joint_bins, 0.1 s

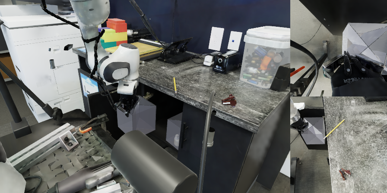R joints 27 50 -1 -113 28 166 90, 528 247 -117, 2 14 -99, 100 -2 2, 4. Camera 87 -401 401, 57 67 -48, 76 -65 0

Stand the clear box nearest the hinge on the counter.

133 116 123 121 126 121 133 1
